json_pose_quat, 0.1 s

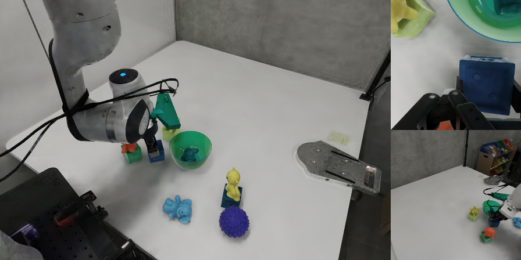R 478 135 85, 22 9 -97, -45 -87 -18, 51. Camera 146 -377 718, 53 51 -68, 69 -72 1
{"arm": {"position": [0.478, 0.135, 0.085], "rotation": [0.072, -0.963, 0.242, -0.094], "gripper": 0.051}}

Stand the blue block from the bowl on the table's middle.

{"arm": {"position": [0.489, 0.140, 0.061], "rotation": [0.075, -0.969, 0.211, -0.104], "gripper": 0.011}}
